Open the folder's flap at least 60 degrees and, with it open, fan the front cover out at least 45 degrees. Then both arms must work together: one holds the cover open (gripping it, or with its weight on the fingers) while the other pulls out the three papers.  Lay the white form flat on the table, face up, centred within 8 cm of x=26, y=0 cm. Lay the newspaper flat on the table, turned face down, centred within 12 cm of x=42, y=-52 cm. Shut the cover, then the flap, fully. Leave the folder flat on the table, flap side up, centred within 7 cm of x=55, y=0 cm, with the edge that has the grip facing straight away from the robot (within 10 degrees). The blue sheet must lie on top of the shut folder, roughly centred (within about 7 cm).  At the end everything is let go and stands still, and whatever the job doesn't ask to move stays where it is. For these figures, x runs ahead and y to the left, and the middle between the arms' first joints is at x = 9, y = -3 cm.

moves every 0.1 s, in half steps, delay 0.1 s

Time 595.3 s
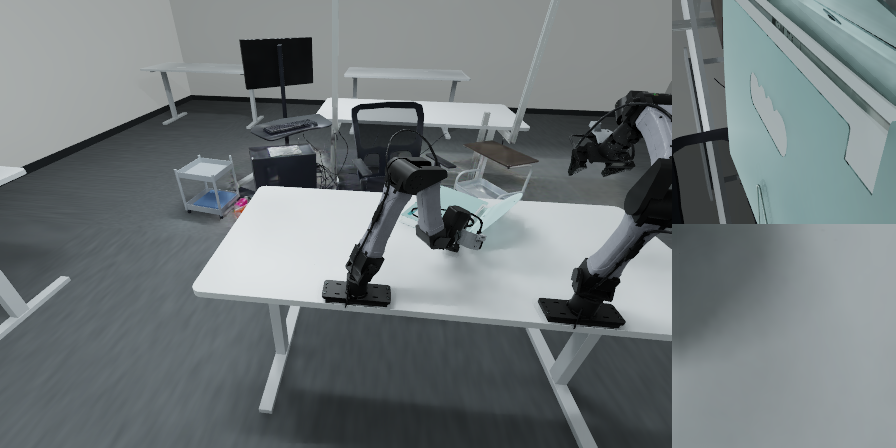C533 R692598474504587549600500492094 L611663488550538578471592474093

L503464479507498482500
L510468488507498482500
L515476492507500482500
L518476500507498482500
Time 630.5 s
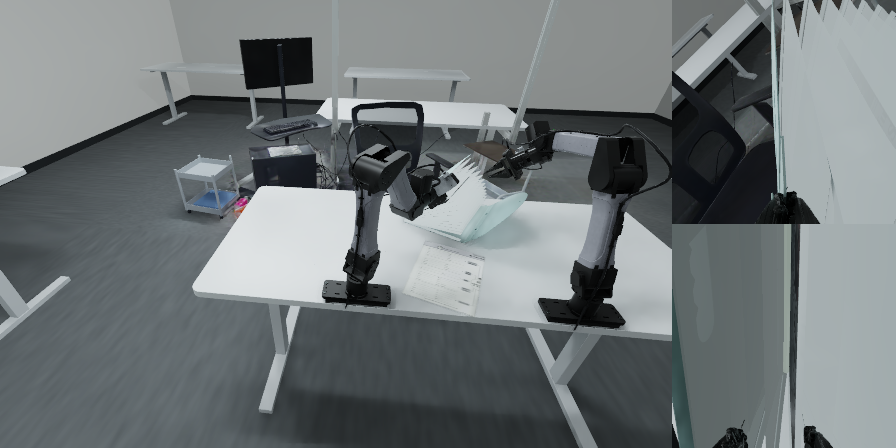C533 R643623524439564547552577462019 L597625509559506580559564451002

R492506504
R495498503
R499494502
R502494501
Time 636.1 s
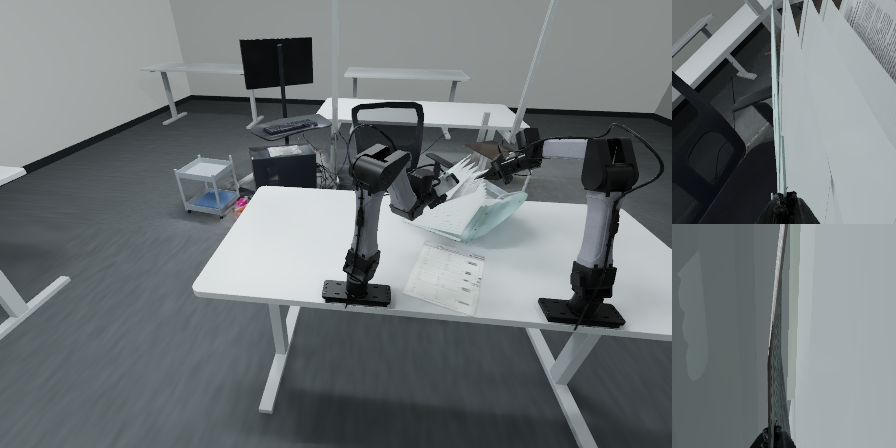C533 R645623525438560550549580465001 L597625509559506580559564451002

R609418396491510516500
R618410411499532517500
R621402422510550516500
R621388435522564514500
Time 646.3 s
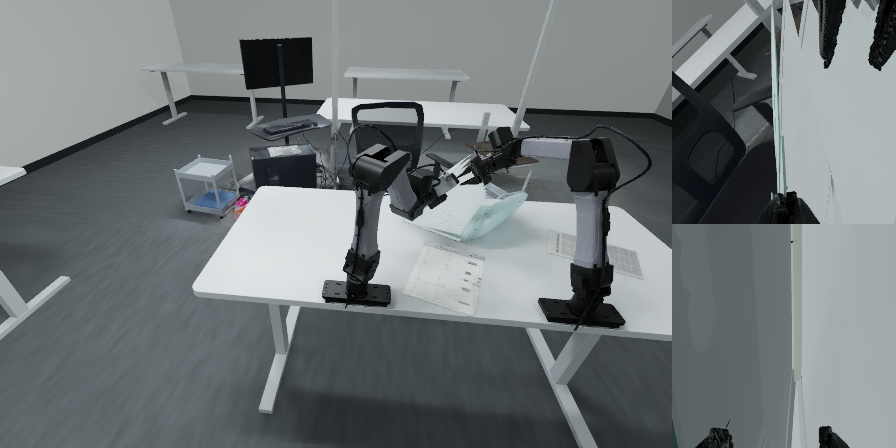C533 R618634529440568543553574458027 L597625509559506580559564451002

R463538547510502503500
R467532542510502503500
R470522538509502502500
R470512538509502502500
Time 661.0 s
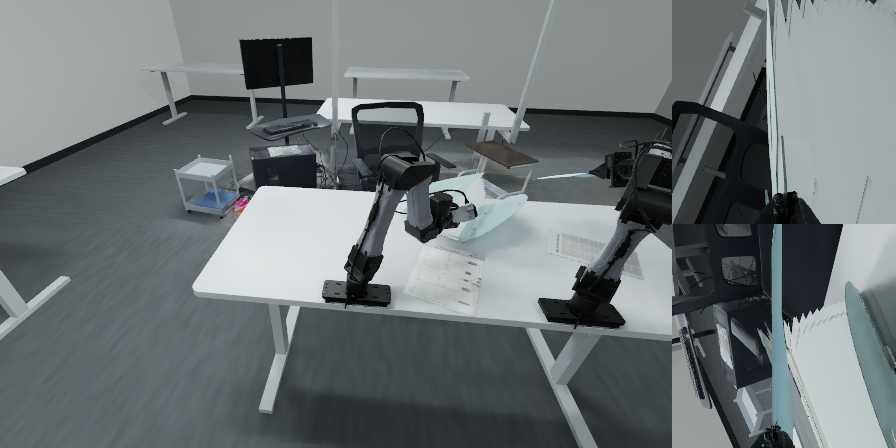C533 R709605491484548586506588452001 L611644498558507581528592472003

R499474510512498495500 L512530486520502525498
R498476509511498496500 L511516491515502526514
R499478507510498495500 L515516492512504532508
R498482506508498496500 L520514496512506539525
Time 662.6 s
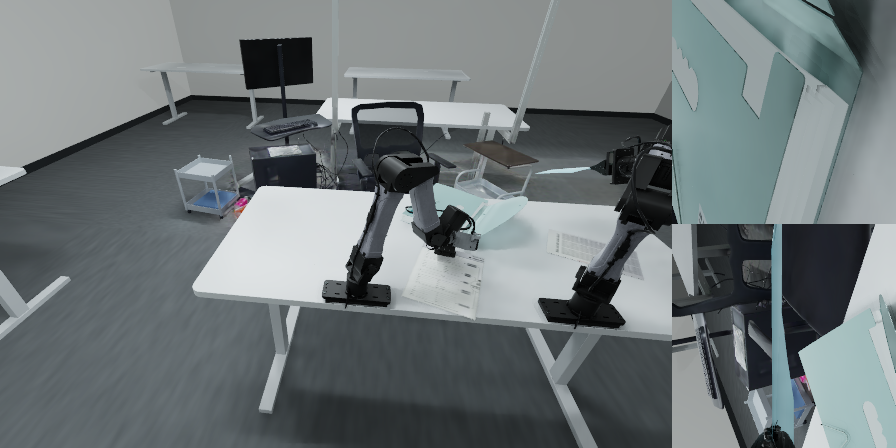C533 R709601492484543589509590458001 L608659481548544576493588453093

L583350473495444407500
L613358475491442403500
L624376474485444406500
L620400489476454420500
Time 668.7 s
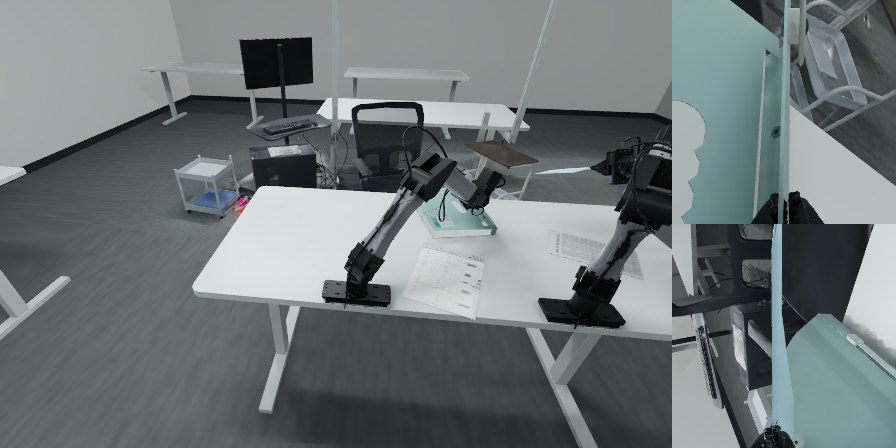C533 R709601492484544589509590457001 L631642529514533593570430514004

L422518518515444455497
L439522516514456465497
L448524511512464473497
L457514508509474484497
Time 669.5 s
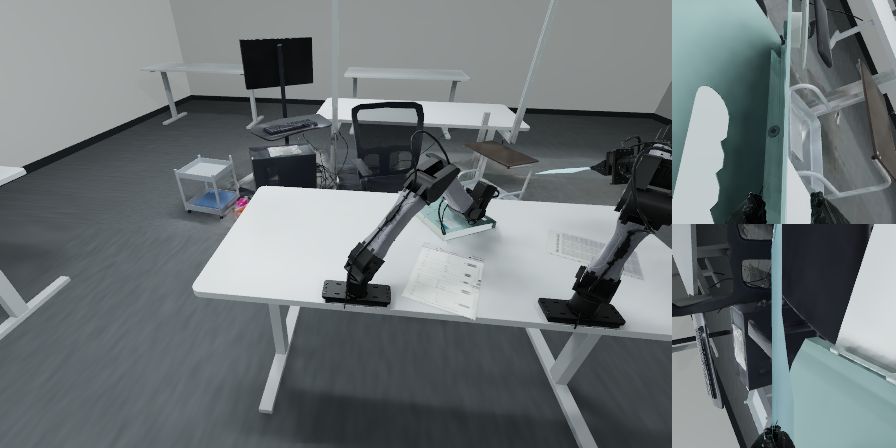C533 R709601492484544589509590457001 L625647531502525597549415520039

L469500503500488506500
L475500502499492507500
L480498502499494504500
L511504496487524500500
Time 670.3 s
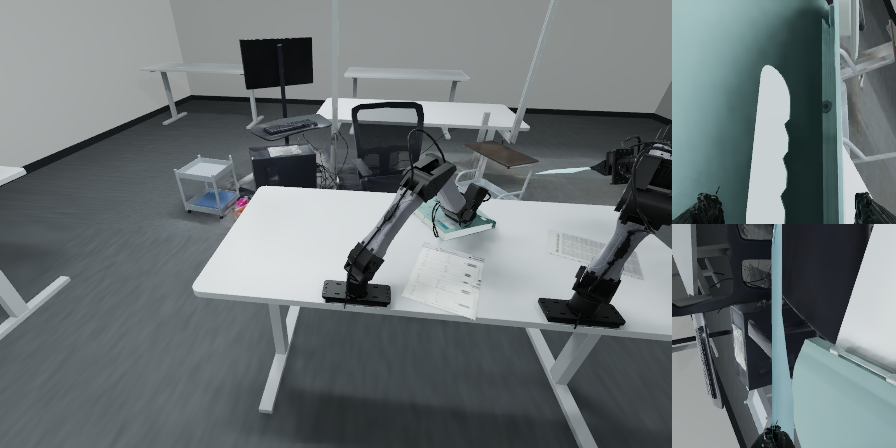C533 R709601492484544589509590457001 L623654531519540590553419525039

L534446469455596475500
L534460460455600475500
L530472449456602478500
L520476454457596479500
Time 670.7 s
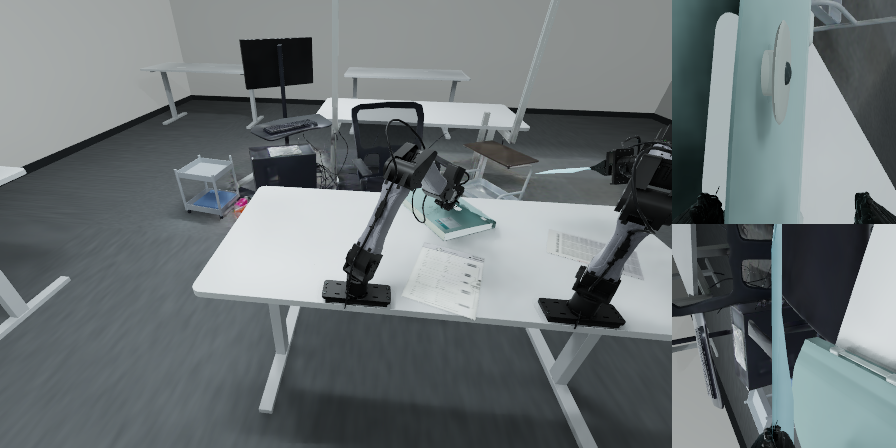C533 R709601492484544589509590457001 L620650533553553567551418524039

L514468465460590479500
L517450480468572478500
L519458487476558482500
L522492471479544490500
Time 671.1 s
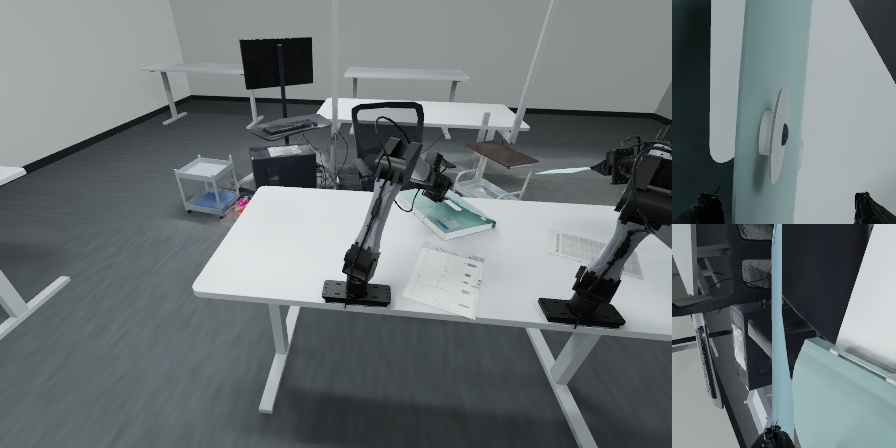C533 R709601492484544589509590457001 L617644537573555541550417523039

L524514463483534496500
L523508464490526497500
L524492475497520495500
L523484483501516493500
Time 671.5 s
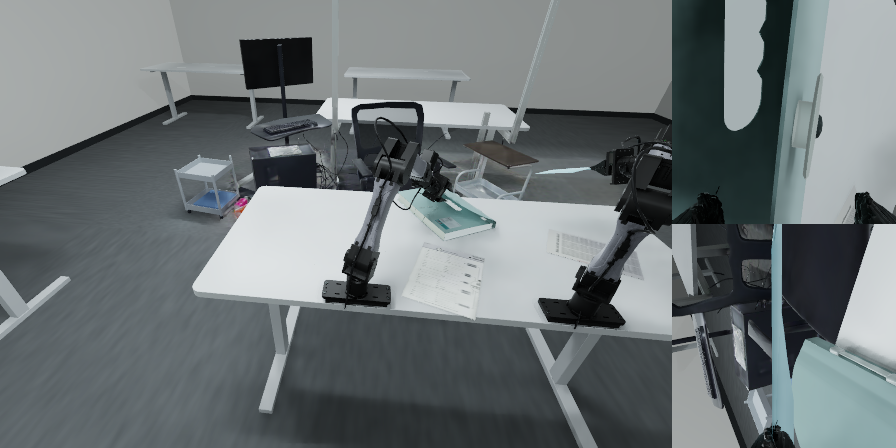C533 R709601492484544589509590457001 L617648534575559530553419526039

L523482485501516493500
L520484488502514494500
L515488492501510496500
L508498494
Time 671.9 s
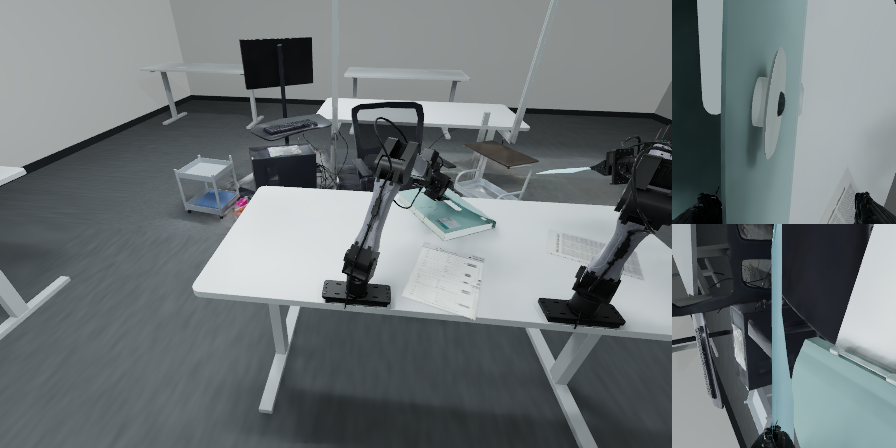C533 R709601492484544589509590457001 L619645533578556527552417522039

L504504495
L501504498
hold
hold
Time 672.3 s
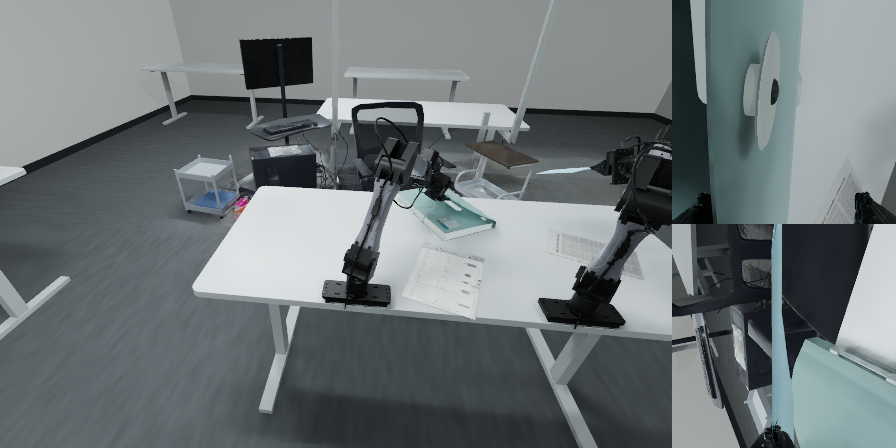C533 R709601492484544589509590457001 L619646532579557525552418523039

hold
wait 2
L499498502500498500461
L499498502500498500461
L499498502500498500483
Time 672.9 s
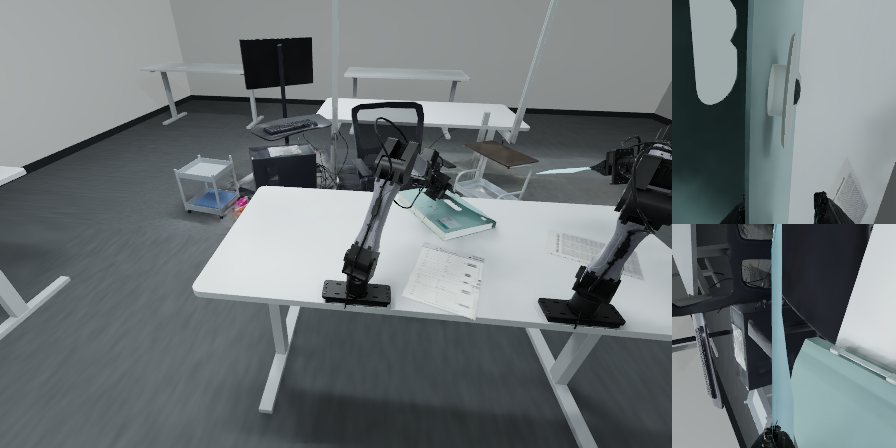C533 R709601492484544589509590457001 L620645533579555526551416519003

L494510498495496503500
L494510498495496503500
L494510498495496503500
L490506502493486502498
L486504504493476499498
L479502506493464496498
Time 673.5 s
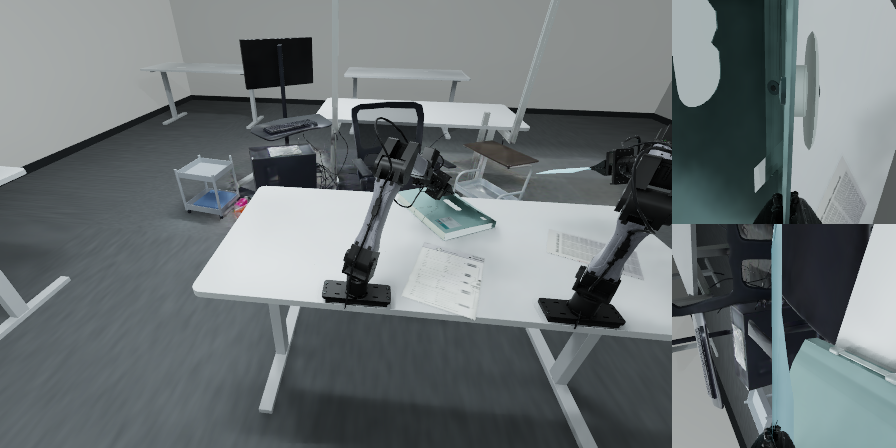C533 R709601492484544589509590457001 L620645533579555527551416520003

L472500505495456493498
L465502504496444492498
L462504507501434490498
L461504506503426490498
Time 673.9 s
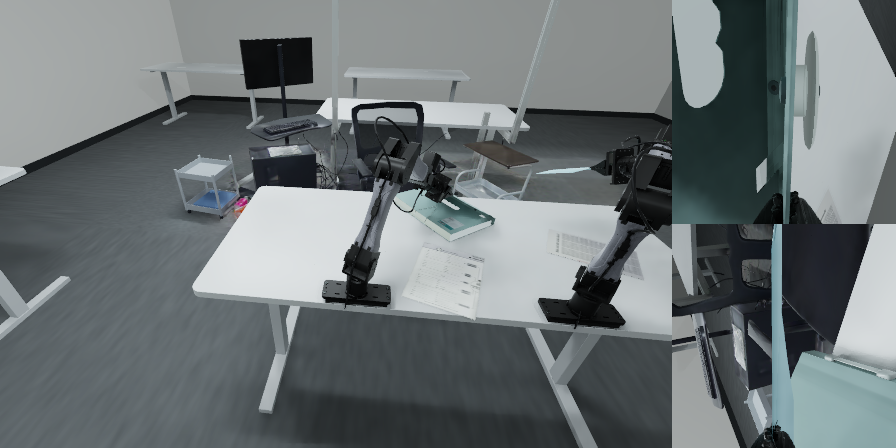C533 R709601492484544589509590457001 L618646532573551545543414528003

L461502506506422487498
L458500506509418487498
L455500506509416487498
L451498505510414485498
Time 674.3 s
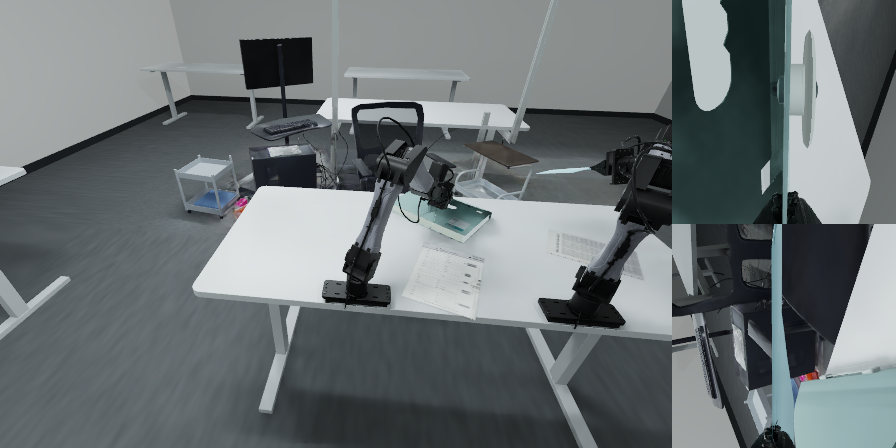C533 R709601492484544589509590457001 L617648529560547565532412534003

L448496503512414486498
L452496501512418486498
L459496499514424486498
L467500501513434488498
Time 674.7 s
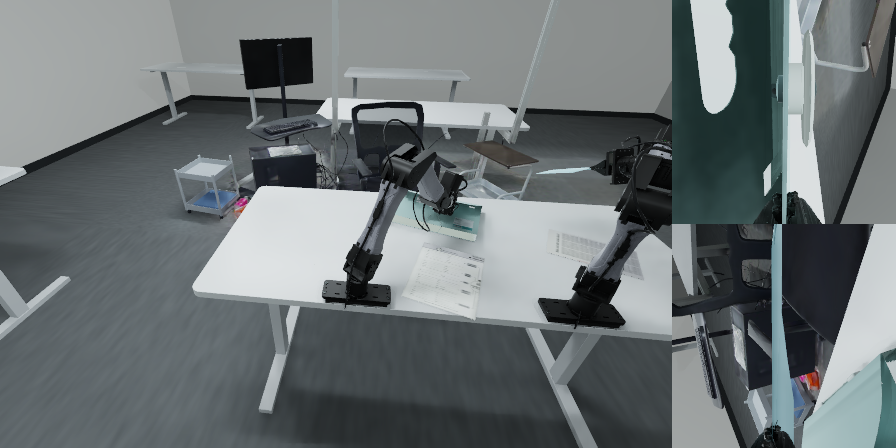C533 R709601492484544589509590457001 L615649527535543583518410539003

L477504502515444489498
L485506505511456491498
L488512505509466492498
L488508505506476492498
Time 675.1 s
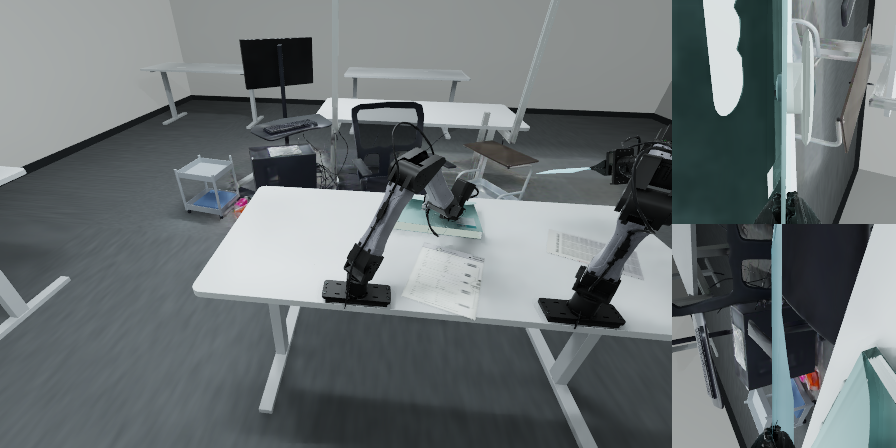C533 R709601492484544589509590457001 L614651526519539590510408537003

L488504505504482493498
L489502504504486493524
L492502504502488494524
L493502505503492497517
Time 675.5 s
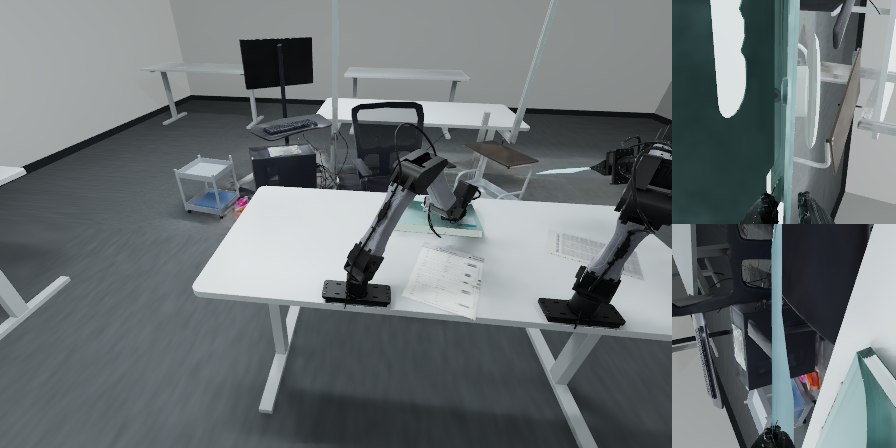C533 R709601492484544589509590457001 L613652526515538591505407538025

L497498503503494500500
L499494502
L502492501
L497484476503498500500
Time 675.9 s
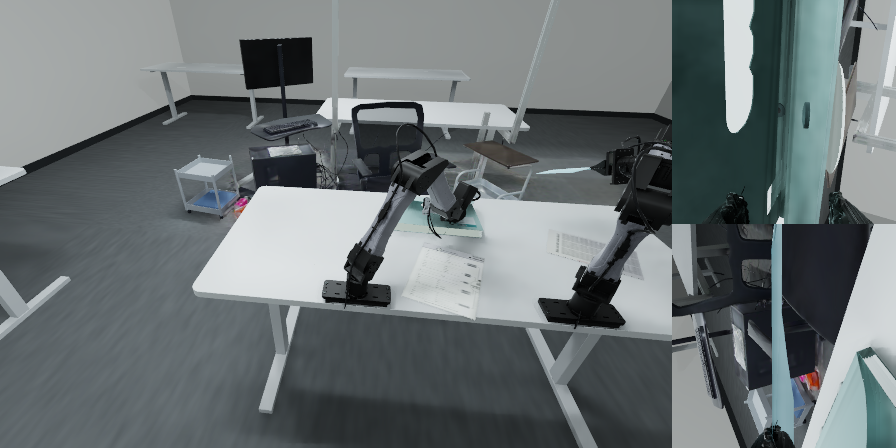C533 R709601492484544588509590457001 L612653526513537592504407537025

L493474449
L502472423499512504500
L507464409495524512500
L506444431489538525474
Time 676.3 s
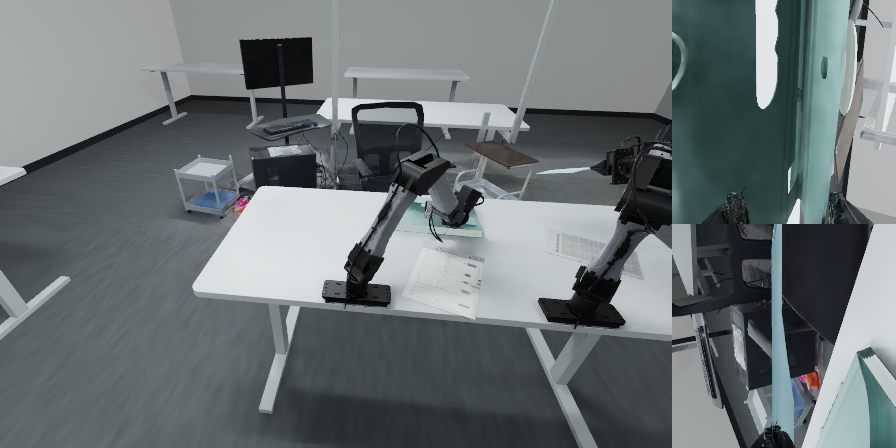C533 R709601492484544588509590457001 L614652516516539591510408538017

L502438457482550540474
L496444473475562557491
L494452482470570569500
L493464496471576575500
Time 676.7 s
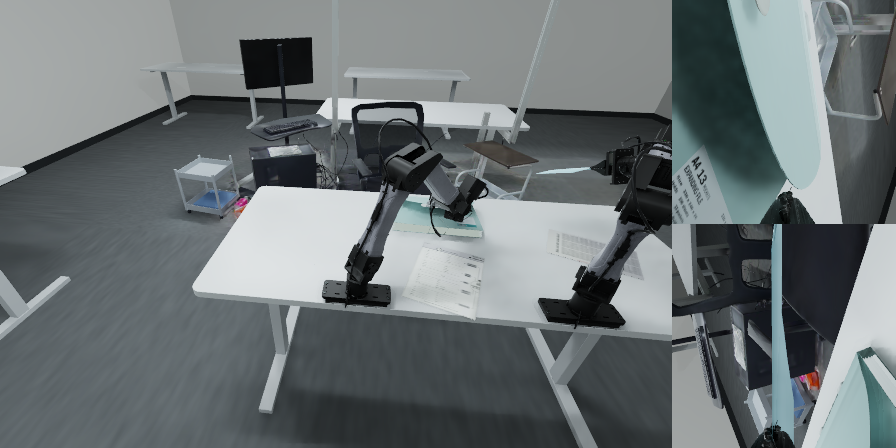C533 R709601492484544588509590457001 L616643513526551582535416541000

L493476499469582576500
L490504505472586576500
L491526513473590575500
L486558525470580569500
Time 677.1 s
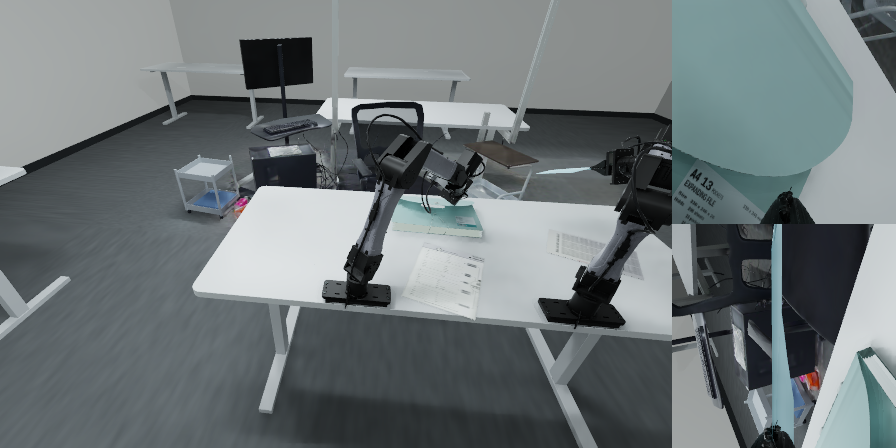C533 R709601492484544588509590457001 L616635519532566567571436529000

L483580530464568567500
L482568509470548548500
L483542486478534529500
L486520470484522515500
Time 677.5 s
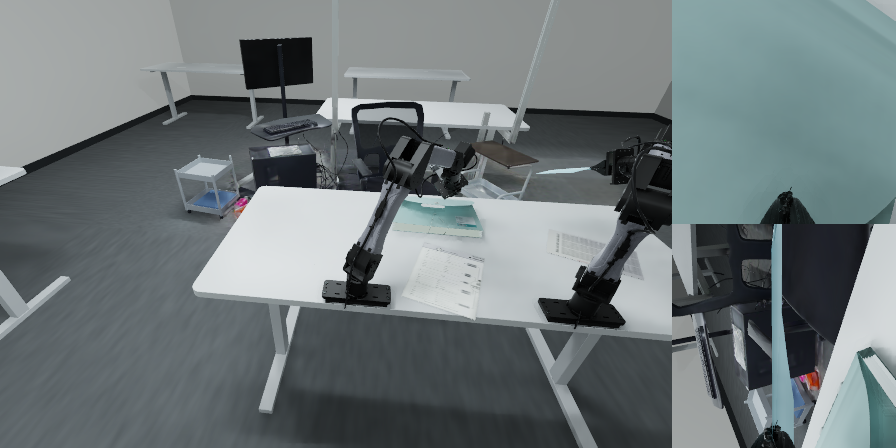C533 R709601492484544588509590457001 L615646525526582551591461517000

L494506479490516505500
L499500486493512502500
L501496490496510499500
L501494493496506499500
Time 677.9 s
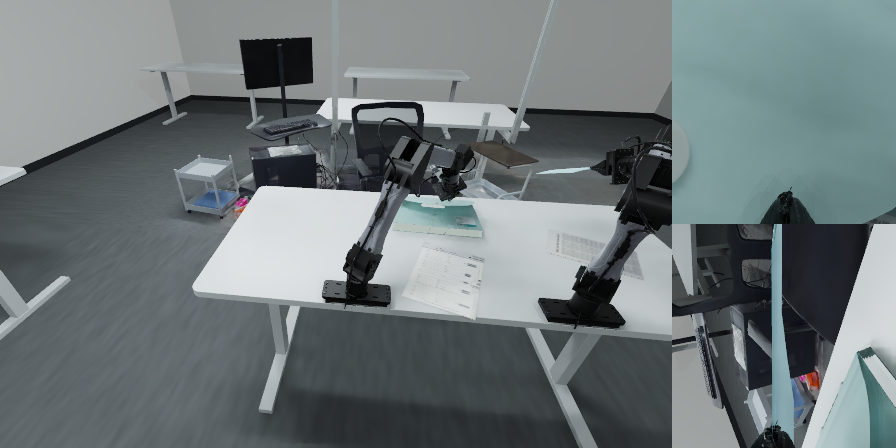C533 R709601492484544588509590457001 L614647523526584547592464514000

L500492497
L499492502
L499490504
L498490506
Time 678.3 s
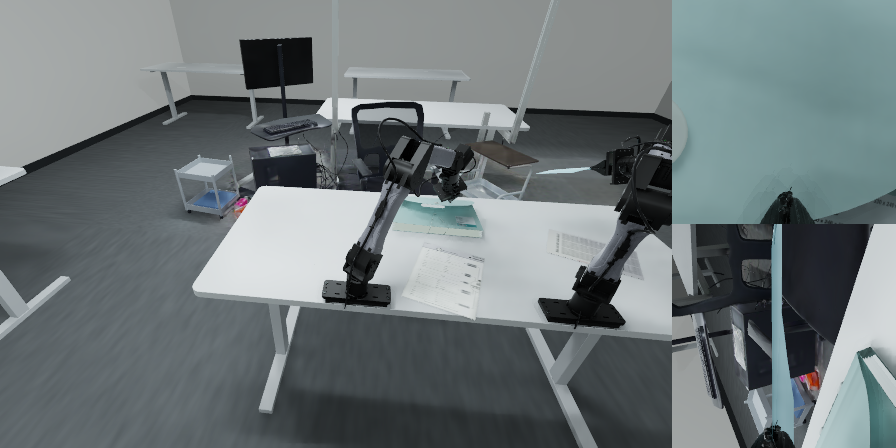C533 R709601492484544588509590457001 L615647522527585545593464512000

L498492506
L497494503
L499494502
L500496500
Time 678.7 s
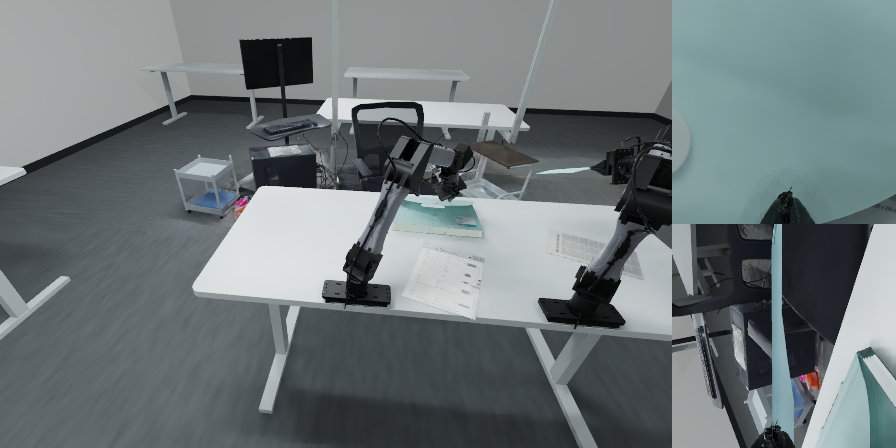C533 R709601492484544588509590457001 L614647523527585546592464513000

L500496500
L500496500
L500496500
L500496500
L500496500
L500496500
hold
L500496500
L501516498501504498500
L501538498501508498500
L500556497501510498500
L501566498501512498500
L505564504503510497500
L508562506504510495500
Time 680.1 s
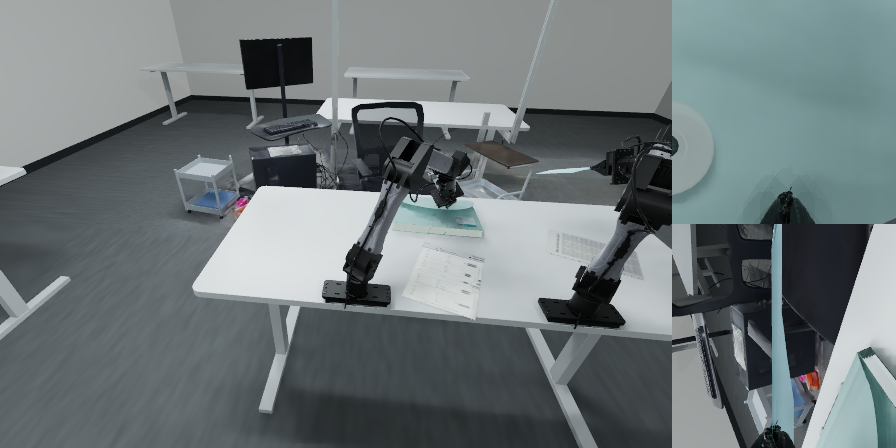C533 R709601492484544588509590457001 L613655522527585544593465510000

L510562506504508495500
L509566505503506497500
L507556504
L506550502
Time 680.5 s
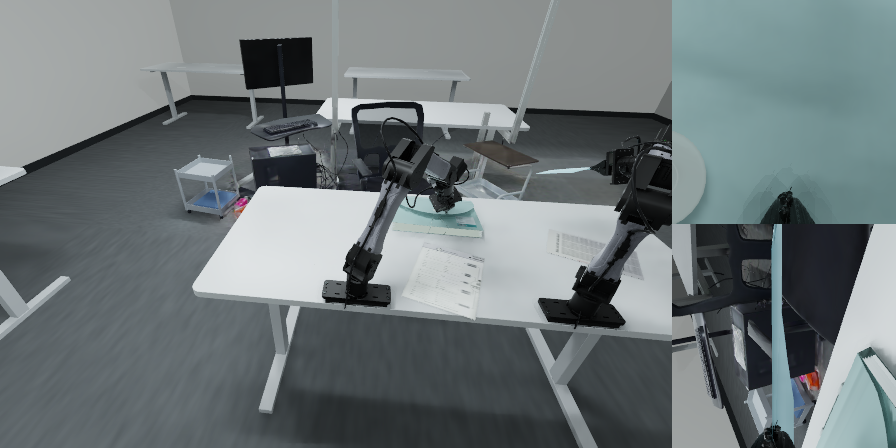C533 R709601492484544588509590457001 L614658522531583547592462508000

L503548500496506502500
L501550498495506503500
L501550496493504505500
L498548496493504505500
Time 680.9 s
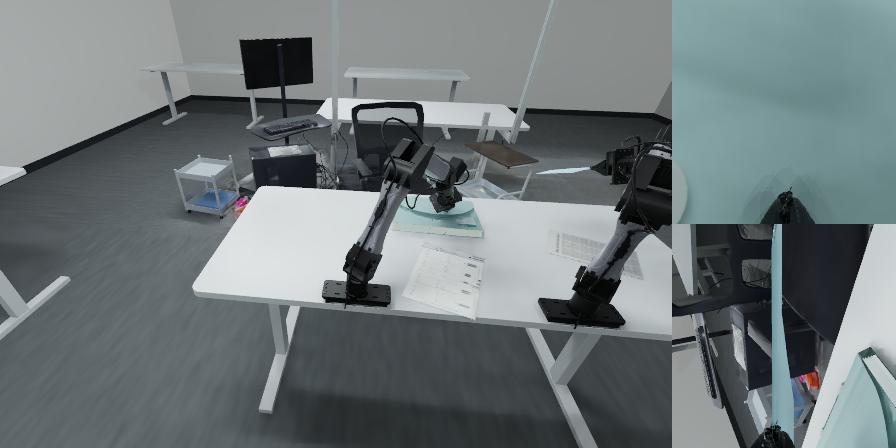C533 R709601492484544588509590457001 L614660523532583547592461507000

L497534495496502505500
L497522495
L494520492
L494520492493500505500
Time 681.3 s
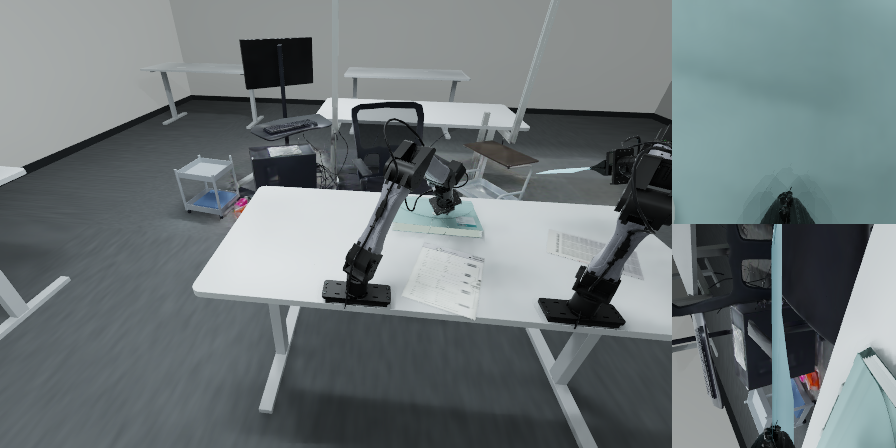C533 R709601492484544588509590457001 L615661524533582547592461505000

L492520491493500505500
L492520491493500505500
L492520491495500506500
L491518492495500506500
L491518492495500506500
L492518491495500506500
L492518491495500506500
L488480487495502506500
L483442483495502506500
L474408478499512507500
L466378472504520508500
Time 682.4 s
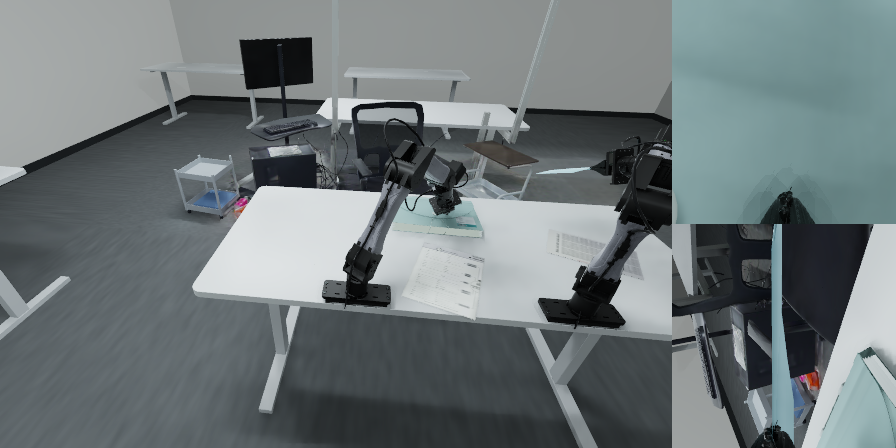C533 R709601492484544588509590457001 L614661522531584545593464505000

L438362468519532503540
L418350470535542493540
R467520511496508502500 L394354467551550483525
R432542524492514504500 L393356480565558473500
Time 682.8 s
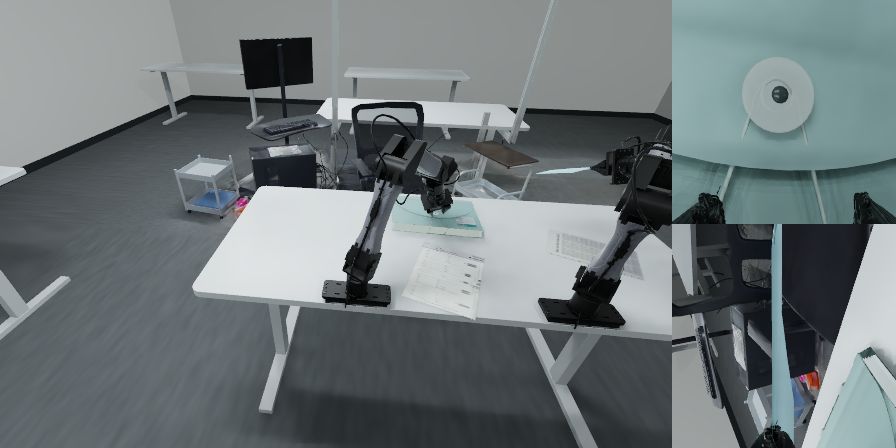C533 R709602493484545588509589456001 L596655513530587539595472490039

R396550533496512502500 L401358487575564467500
R395528537505514497500 L411354493584570463500
R404508542515514492500 L416348491591574464500
R407502547518514491500 L414344487597576467500
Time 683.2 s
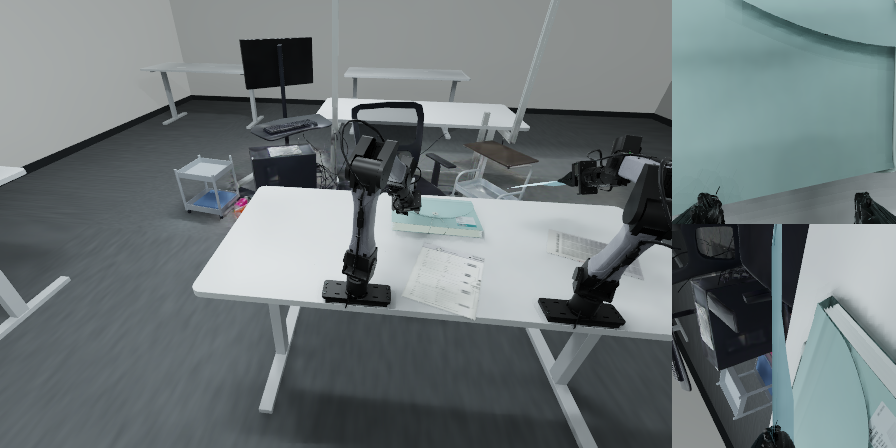C533 R685616496479553582509585448001 L571649506549575544586467462039

R405502550519514493500 L406346483606578474500
R403502552520514496500 L399352477612578482500
R404502555521514497500 L389364476625582501500
R403508559520514501500 L379374473638582517500
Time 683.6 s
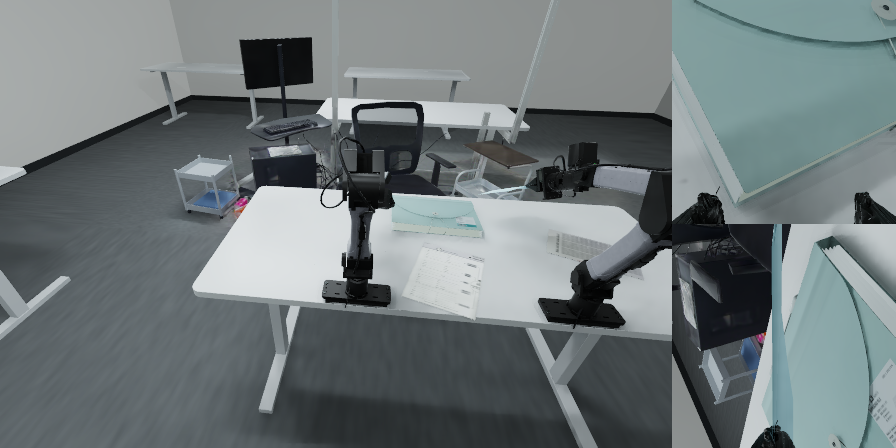C533 R662622501476552582515585450001 L547639505567551553570480431039

R400520559517514501500 L372398465592560502500
R395520558516512503500 L364414466542538481500
R393516558517512504500 L407426471519524477500
R394512560518510507500 L464432465515518479500
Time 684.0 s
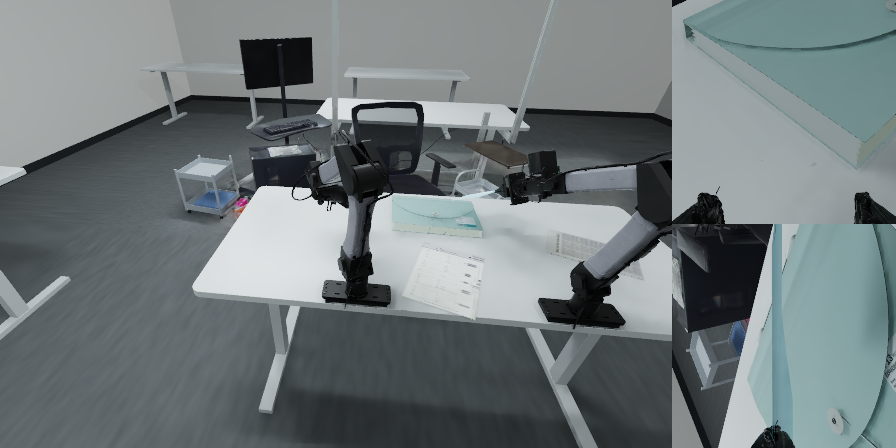C533 R641633506474554580520584450001 L521634505575538554558500419039

R399504561519510508500 L517436459513516485500
R406490564522510511500 L530436473516514490500
R419480565525512511500 L520440488515508495500
R428484560524512512500 L513442498517506496500
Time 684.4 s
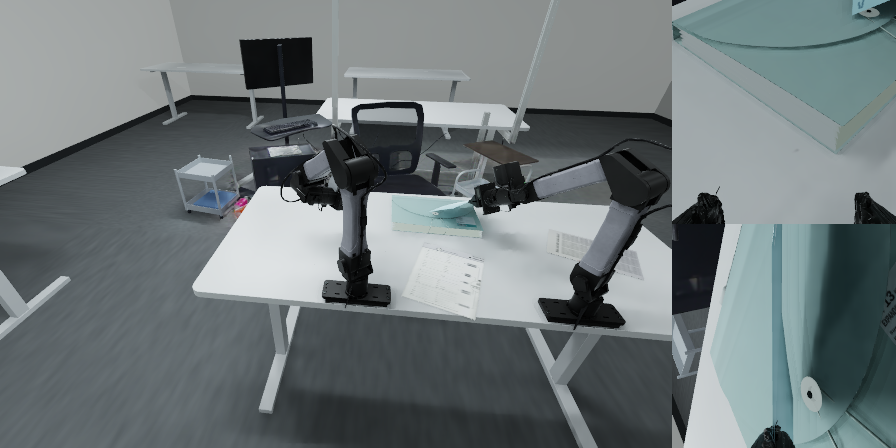C533 R623643511473555579523583449001 L521633500580534549554496416039

R438492555522514511500 L510444501515504497500
R442500550519514511500 L509450502513502498500
R440502549519510511500 L510466498510502498500
R438516542515508510500 L507478498506500500500
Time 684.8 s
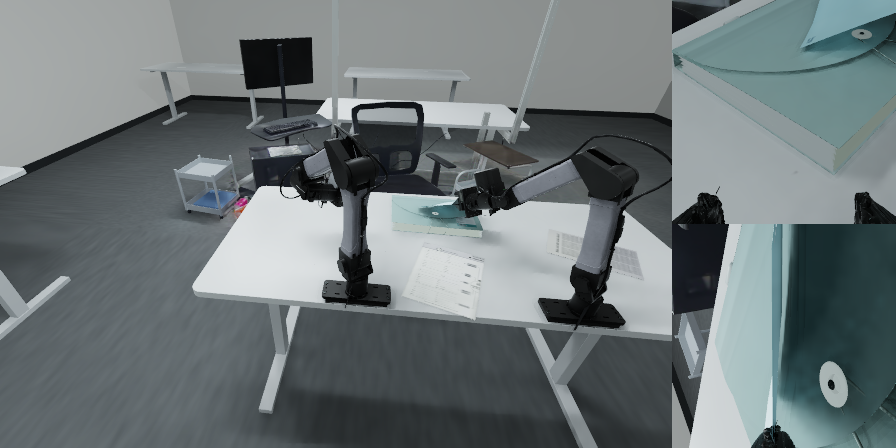C533 R613647516473551582521586454001 L522628500581529550553500415039

R460510532509506508500 L504490501
R480504520505506507500
R498500512502506504500
R499500510502506504500 L497504503
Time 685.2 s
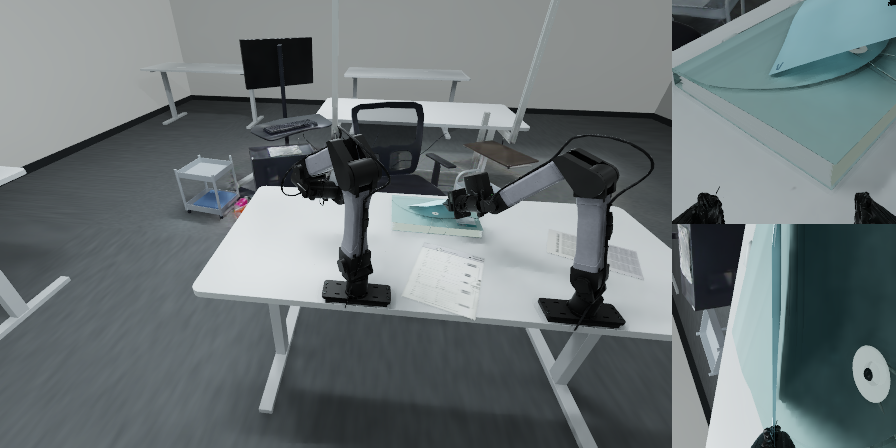C533 R607649518472547584519588457001 L523626500582529550552501415039

R499500510502506504500 L497504503
R499500510500506503500 L497504503
R499500510 L497504503
R501500508 L499504502
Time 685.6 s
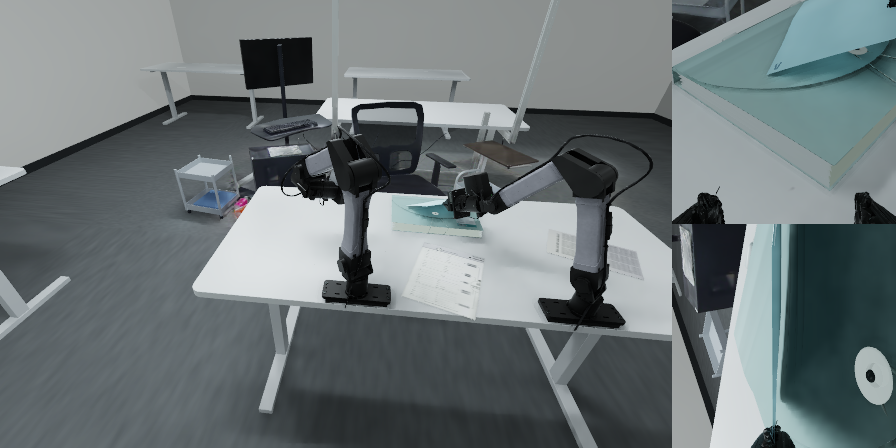C533 R607649519473547584517588456001 L523626500582529550553500415039

R502498504
hold
L500504497
L500504497
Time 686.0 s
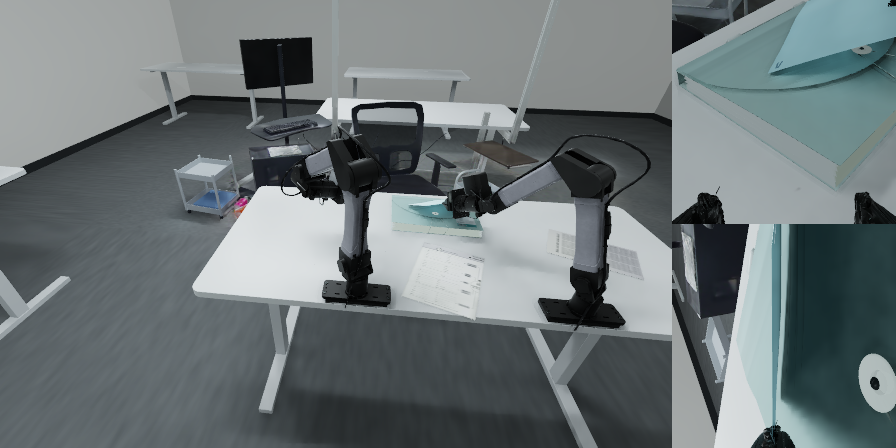C533 R608649520474547585517588456001 L522626501581528551553501415039

L500504497
L500504497
L500504497
R498520496491498498530 L500504497
R498542493480498496530 L500504497
